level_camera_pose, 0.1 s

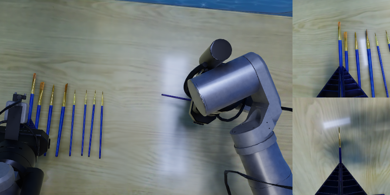R 118 912 135, 1 100 4, -20 4 -98, 4. L -279 928 86, -7 81 59, 98 16 -9, 6. Camera 971, 0 99 15, 100 0 0
R530728284501600504480504402004 L430732272493581559598516491006

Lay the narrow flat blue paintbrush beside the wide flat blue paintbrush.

R521728282499600505513505401000 L426737267492581558598516491000
